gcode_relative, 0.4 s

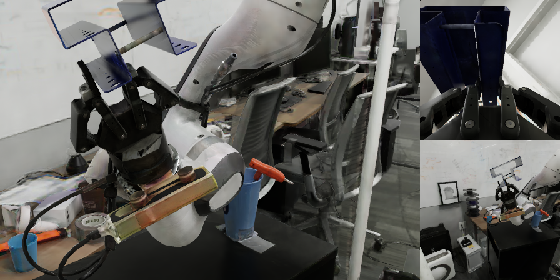R 492 272 417, -10 53 84, 57 72 -39, 29. Camera 146 630 493, 48 -82 -31, -86 -51 0

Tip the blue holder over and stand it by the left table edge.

G91 G1 X-8.2 Y0.2 Z24.7 A9.6 B-6.7 C0.2 S0.0
